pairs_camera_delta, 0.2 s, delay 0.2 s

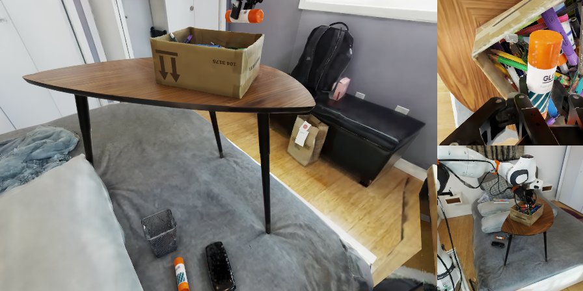R 55 -324 507, -26 73 64, -76 25 -60, 27. Camera 204, 2 -79 -61

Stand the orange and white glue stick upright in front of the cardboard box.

position x=+15 y=+3 z=-26 rotation rx=-18.3 ry=+8.5 rz=+10.6 grip=-27
